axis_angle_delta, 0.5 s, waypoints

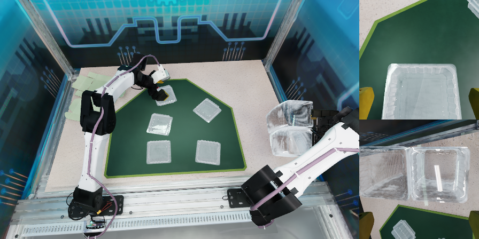R 144 -465 255, 47 -22 -86, -86 10 -49, 92. L 520 35 80, 21 -69 -70, -97 -26 -3, 92. Camera -136 -6 824, 53 -3 -85, -6 -100 0

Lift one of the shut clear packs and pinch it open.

right gripper: 9.3
left position: 0.1 0.1 -3.2; rotation: 0.29 0.96 0.04 2.8; gripper: 9.3
